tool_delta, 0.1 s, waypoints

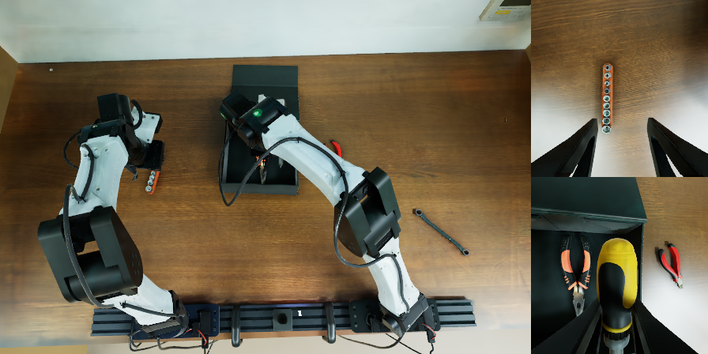R 29 786 378, 25 91 34, 97 -25 -5, 26. L -289 801 347, 2 97 25, 99 1 -12, 50. Camera 914, -1 94 35, 100 1 0

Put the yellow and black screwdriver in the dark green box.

R502502497501500500474 L487488511497499504501
